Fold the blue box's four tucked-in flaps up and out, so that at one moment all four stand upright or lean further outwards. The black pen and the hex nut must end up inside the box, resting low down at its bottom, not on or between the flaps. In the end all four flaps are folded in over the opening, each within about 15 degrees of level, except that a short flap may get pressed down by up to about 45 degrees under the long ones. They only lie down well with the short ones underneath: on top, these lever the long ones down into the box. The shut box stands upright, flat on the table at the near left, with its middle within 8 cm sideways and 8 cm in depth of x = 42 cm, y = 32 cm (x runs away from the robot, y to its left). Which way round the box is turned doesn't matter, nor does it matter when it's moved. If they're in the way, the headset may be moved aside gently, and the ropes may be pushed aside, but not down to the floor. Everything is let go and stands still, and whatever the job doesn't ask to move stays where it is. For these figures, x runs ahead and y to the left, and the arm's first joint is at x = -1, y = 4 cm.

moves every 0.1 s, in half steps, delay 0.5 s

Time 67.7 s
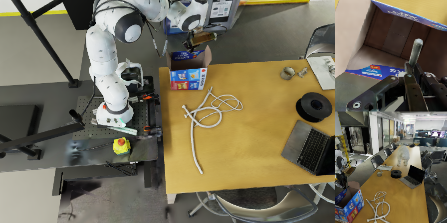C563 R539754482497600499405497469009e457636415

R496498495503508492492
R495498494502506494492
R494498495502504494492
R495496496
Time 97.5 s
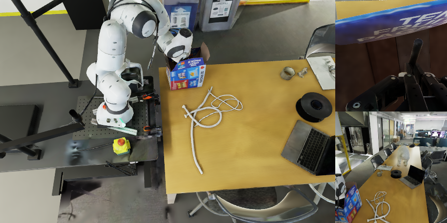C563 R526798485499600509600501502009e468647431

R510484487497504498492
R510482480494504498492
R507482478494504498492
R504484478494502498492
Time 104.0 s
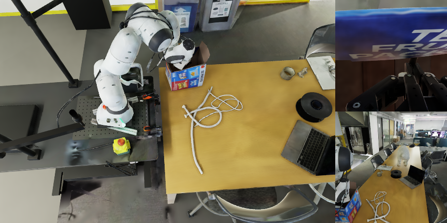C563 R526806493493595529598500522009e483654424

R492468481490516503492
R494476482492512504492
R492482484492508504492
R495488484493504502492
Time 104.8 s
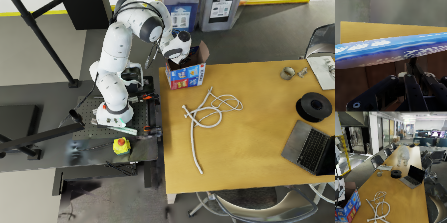C563 R525800494499597523600499509009e474649429

R482488481488542503492
R485488481489536501492
R489488479490528503492
R493490477493522502492
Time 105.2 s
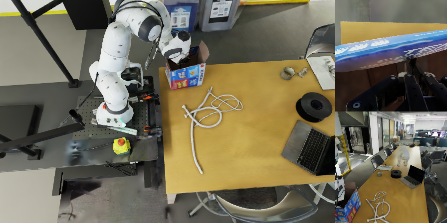C563 R525799493500598521600499504009e472649430

R496490476495520504492
R498490476496520502492
R497490478496518502492
R496490479496516502492
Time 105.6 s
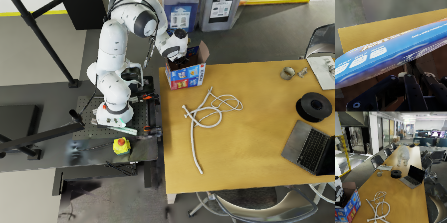C563 R523799492503599517599499485009e468647432

R496490482497514500492
R496490482497514500492
R498490480499514502492
R499490484499510502492
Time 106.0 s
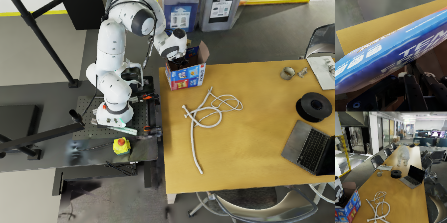C563 R522798489504599515597500475009e466646433

R500492490500506500492
R501492493
R501494496
R501494496
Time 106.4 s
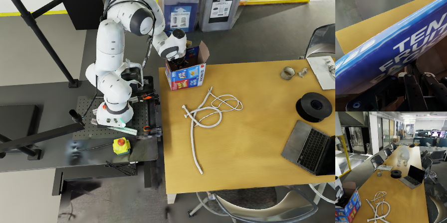C563 R522798487505599514595500468009e464646432

R501494496
R502494497
R502496497
hold
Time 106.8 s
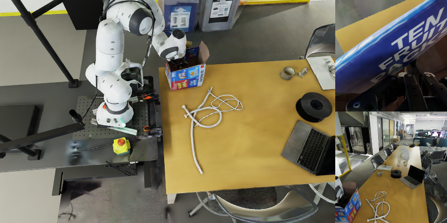C563 R522798486505599513594500466009e464645432

hold
hold
hold
hold
R504502501497484500492
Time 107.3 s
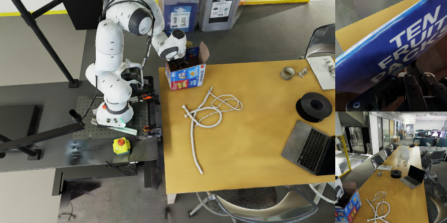C563 R522797485505599513594500465009e464645431

R508502499494470501492
R513502500493456502492
R518500499492450504492
R522498502492446504492
R522498504495446504492
R519498505495452504492
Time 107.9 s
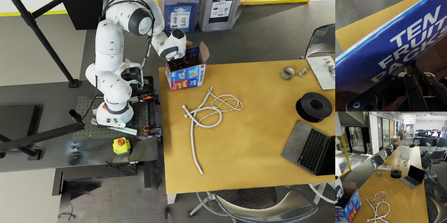C563 R522797485505599513595500467009e464645431

R518496504495458504492
R515494497495468504492
R515492491498476503492
R514488485498478503492
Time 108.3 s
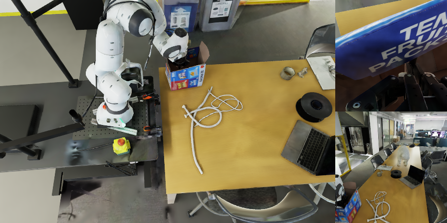C563 R524796484502599510600499493009e465645430

R515486484499478504492
R515482484502476504492
R515480487505474504492
R513478490509474505492
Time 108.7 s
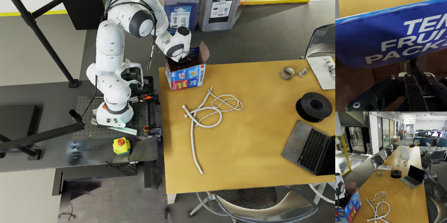C563 R526795483501600508600499507009e466645429

R510476490512474507492
R505474494515476509492
R502472497518478509492
R500470500518480509492
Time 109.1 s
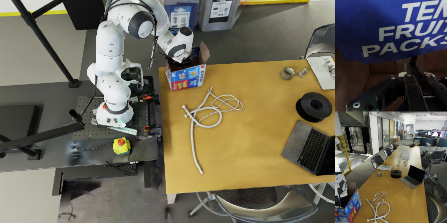C563 R528793480500600508599499516009e466644427

R498470503518482509492
R495478506514486508492
R493486509509490507492
R491492511508494506492
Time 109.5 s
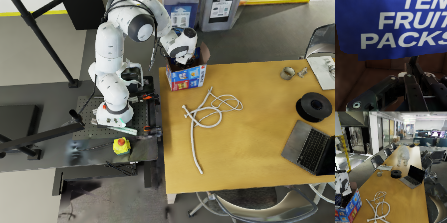C563 R531790478498599512596499527009e467642423

R490496513506496505492
R490498513506496505492
R491498511505496504492
R494500508505496504492
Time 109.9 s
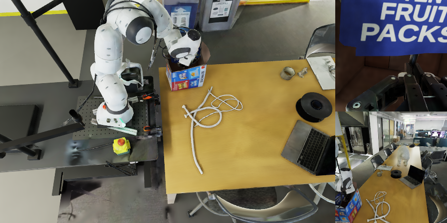C563 R532786477495598518594499533009e466641419

R498500506
hold
hold
R503500502
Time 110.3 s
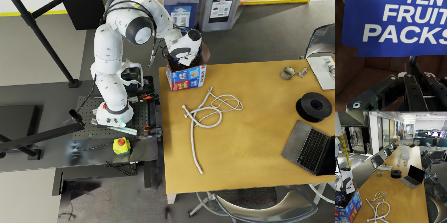C563 R532786477493598520594499534009e466641418

R503500502
R503500502
hold
hold
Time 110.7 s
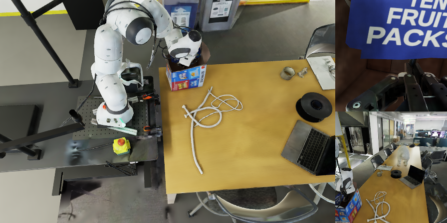C563 R531786478492597521593500536009e466641418

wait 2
R502492497
R505480494502496501492
R508470493
R509460492502494501492
R506454495
R504450498501500498492
R502452501500504497492
R498452503498508499492
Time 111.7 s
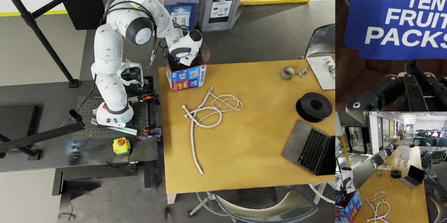C563 R531785478491597521593500537009e466641418

R494456505497512500492
R494458508496512499492
R493464512494512498492
R492466514492512497492
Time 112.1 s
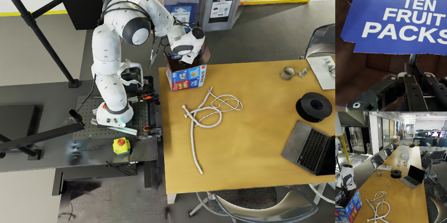C563 R533779478490597523592500538009e464639416

R493478509492508497492
R496486502492506497492
R498494496494504498492
R499498492493502499492
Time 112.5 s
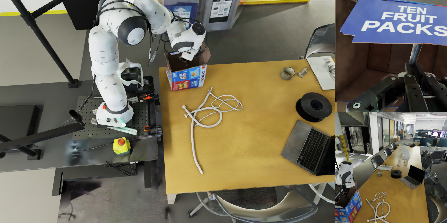C563 R533773480491597524594500534009e460637414

R499500492493502499492
R499500492494502498492
R501500493494502498492
R499500494
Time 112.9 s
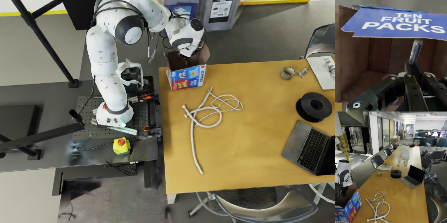C563 R532769482492597524595500531009e458636414

hold
hold
hold
hold
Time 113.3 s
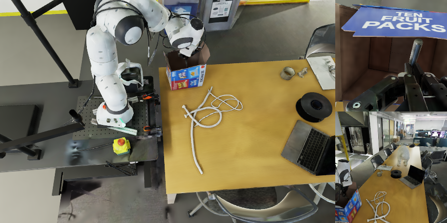C563 R532769482492597522595500531009e458636414

R501530496492504497492
R504556495485506496492
R504566498484506495492
R509576505481506492492
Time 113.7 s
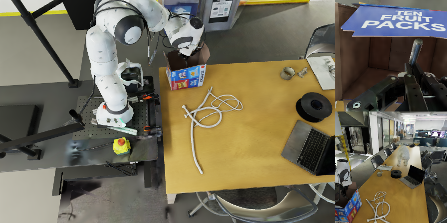C563 R532769482493598521595500530009e458636414

R517576508480508490492
R519562512485506491492
R521540516477504490492
R523522516469502488492
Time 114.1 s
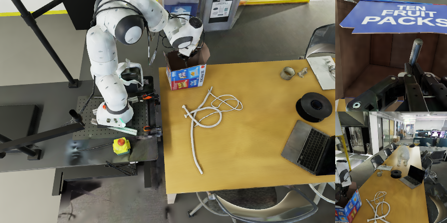C563 R531771480494598516596501529009e458637415

R521508516461502488492
R516502518459500488492
R515502517463500489492
R515508517469500491492
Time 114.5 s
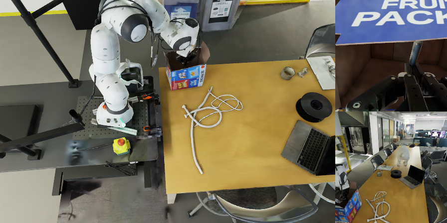C563 R531780478497600504597502526009e462639419

R513512515475500493492
R515512514480500497492
R512512514481500498492
R512512514481498498492
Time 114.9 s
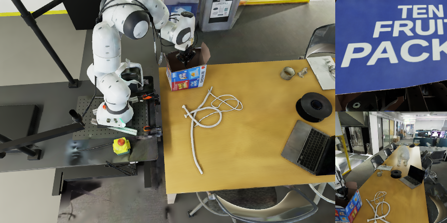C563 R532779478504599485597500525009e462641424

R509514515480498497492
R508516516480498497492
R506516518481498498492
R506516518481498498492
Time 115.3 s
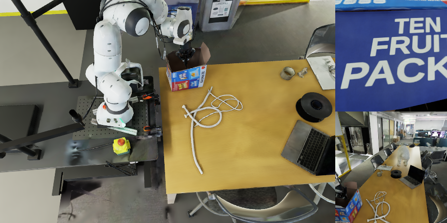C563 R532778479508596472597499524009e462643428

R506516518484498498492
R506514518486498499492
R505512516487498500492
R505512516487498500492
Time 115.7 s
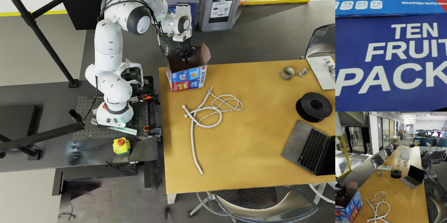C563 R533776479510592462597499524009e462644432

R505512516487496500492
R502512517487496500492
R502512517487496500492
R502512517487498500492
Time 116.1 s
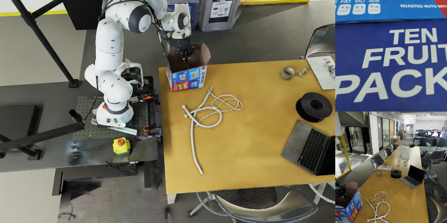C563 R533775479512588455597499524009e462646435

R502516517492498501492
R503520515495496504492
R503522515
R502522514
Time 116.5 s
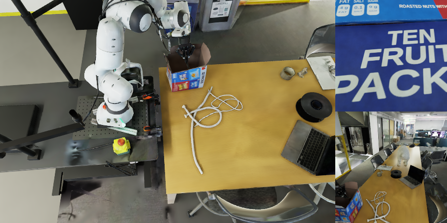C563 R533774479514585449597499524009e462647437

R502522514
R500520513
R499516512
R498508509
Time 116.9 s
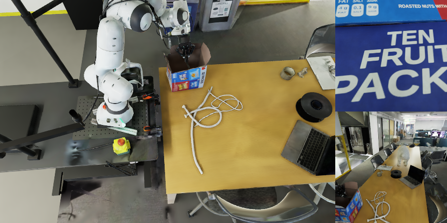C563 R533773479515583446597498523009e462649439

R498502506
R495498504
R494498501
R493498499
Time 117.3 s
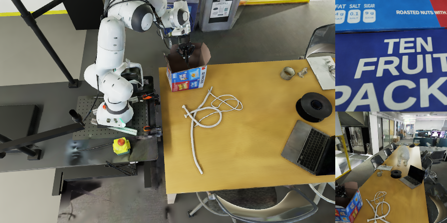C563 R534775480515582445597499524009e463650440

R493500499
R493500499
R494498498
R494498498
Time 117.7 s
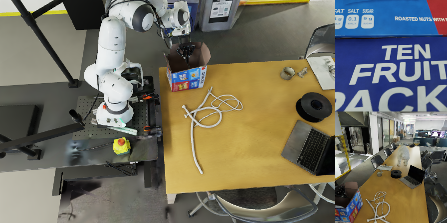C563 R534776481515582445597500526009e464651441

R497498498
R497498498
R498498496
R498498496
R500498497
R500498497
hold
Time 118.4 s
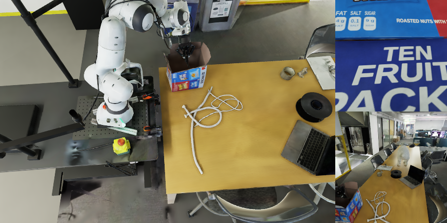C563 R534776482514582445597500526009e464651441

hold
hold
hold
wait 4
R500502500512490501492
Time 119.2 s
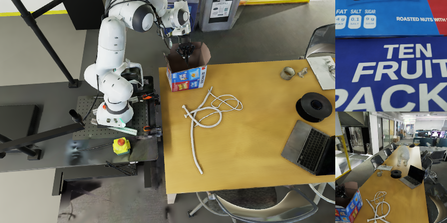C563 R534776481514583445597501525009e464651441

R497502500523480506492
R496504499531472509492
R495500494536468513492
R492500494537468514492
R489500494539466515492
R488502496538466517492
R487502497535466517492
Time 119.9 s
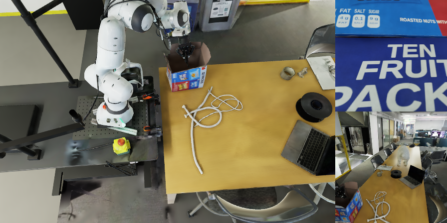C563 R534776482515586451595501531009e463649439

R488502499534466519492
R490502500534466519492
R493502502532466520492
R494502501531466522492
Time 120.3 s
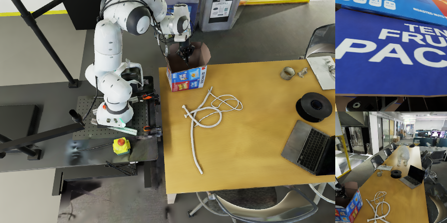C563 R534777481514594469589502546009e461643430

R498502503521436516492
R502502504513406510492
R502502507506384502492
R501502508504374501492
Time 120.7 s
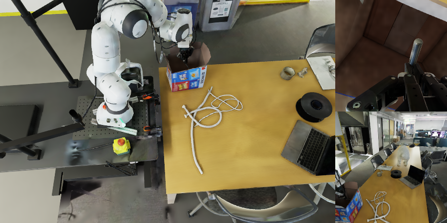C563 R532777481507599488579502561009e461640423

R501502508504370498492
R504502505504368498492
R506502502502408497492
R507502501502448497492
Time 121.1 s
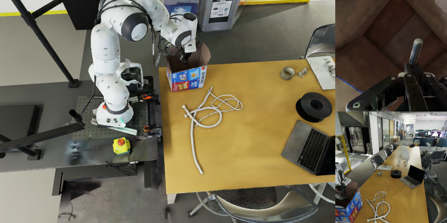C563 R531777480499600498553502585009e461639419

R509502502501476496492
R508502503501490496492
R508502503501494496492
R508502503
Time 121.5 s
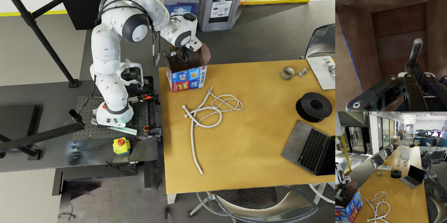C563 R530777481499600499490501600009e462639418

R507502501
R506502499
R506502499
R503502500
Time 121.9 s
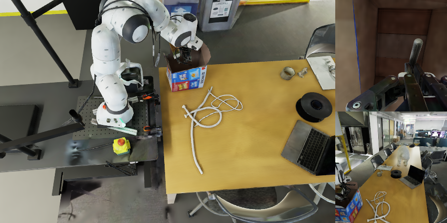C563 R530777481499600500475500597009e462639418

hold
hold
hold
R501532496492498504492
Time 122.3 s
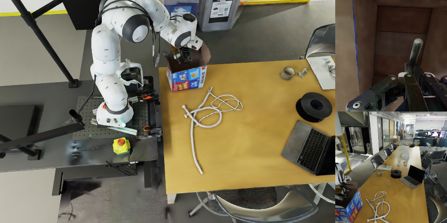C563 R531777481500600500474500596009e462639418

R501562493485492506492
R501568493485492506492
R502582494478496508492
R505588496474498508492
R508588496470502509492
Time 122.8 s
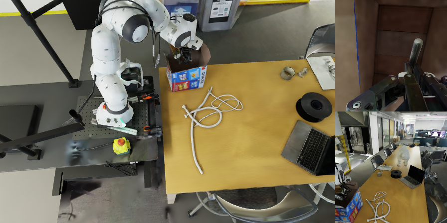C563 R531777481500600500473500596009e463639418

R506586495470502509492
R510562497477502507492
R512554494478504506492
R511544489478504506492
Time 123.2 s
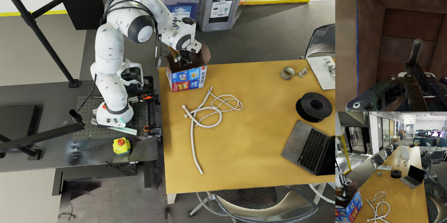C563 R530786478499600493469507595009e467642421

R511538486478504506492
R510530490482504504492
R509526492485504503492
R507524491485502503492
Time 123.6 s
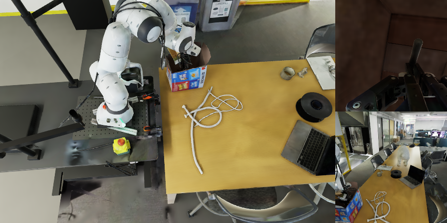C563 R529797477495598482468515593009e474649428

R507522491485502503492
R507522491485502503492
R507522491485502503492
R507522491483502502492
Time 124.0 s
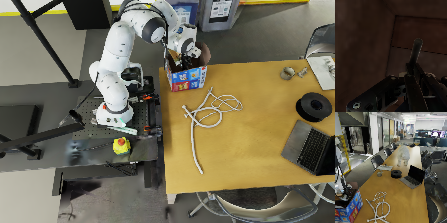C563 R529803475493597476469520593009e477653431

R506516492486502502492
R506512495489502501492
R507506498489502501492
R508502496490502500492
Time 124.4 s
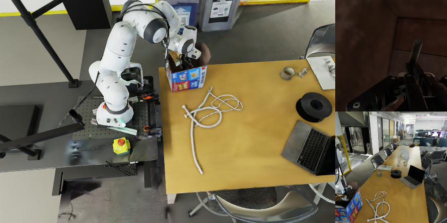C563 R529805474491596473469523592009e479655433

R507502498490502500492
R505502496492502501492
R506504499493502499492
R504504501
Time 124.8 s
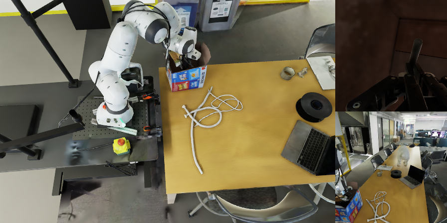C563 R529808473491595471469525592009e480657434

hold
hold
hold
hold
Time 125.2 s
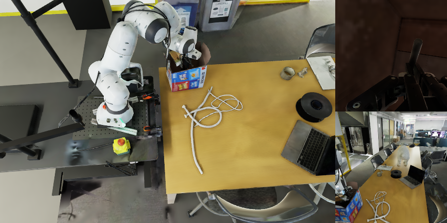C563 R529807473490594468469528591009e480658435

hold
hold
hold
hold
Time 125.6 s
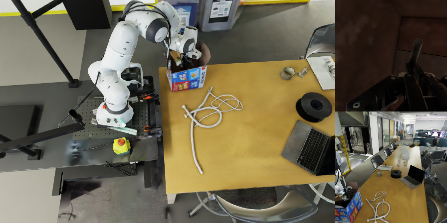C563 R530808473491594466470529591009e480659437

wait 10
R498504499
R500510497
R500512497
R500518497502502501492
R501524498
R501526498
R503530500
R503534502504502501492
R506532505
R508534506
R508536509
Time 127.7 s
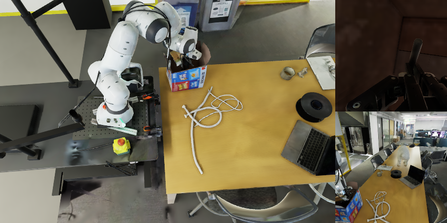C563 R530809472490594466470530591009e480659437

R508534509
R510536510
R511538511506502499492
R511536511506502499492
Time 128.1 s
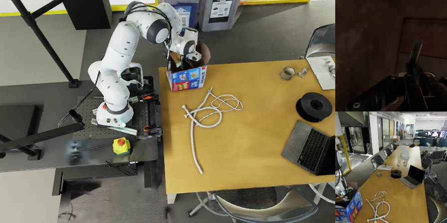C563 R530810471489593466470530591009e481660437

R513530513
R513526513
R512522514
R510520513
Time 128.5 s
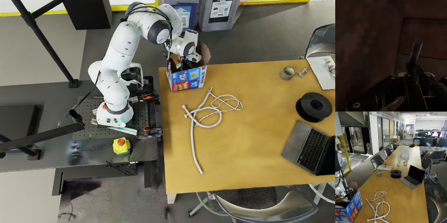C563 R529813471489593466471529591009e482661437

R510520513
R507518511
R505514506
R502508504
